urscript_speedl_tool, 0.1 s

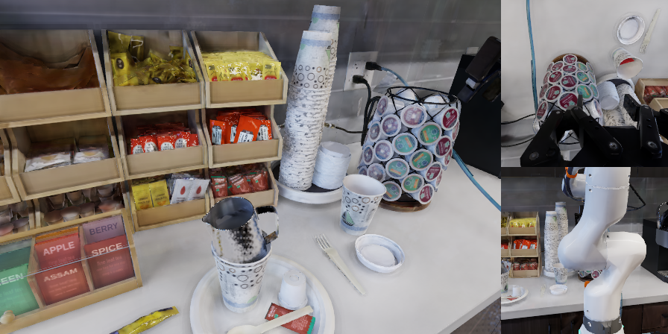R 404 125 519, -18 94 30, -93 -6 -38, 65. Camera 436, 2 48 88, 100 -4 0

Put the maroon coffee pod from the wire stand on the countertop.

speedl(in_tool([-0.046, -0.098, 0.066, 0.12, -0.13, 0.06]), a=5)
rq_move(66)
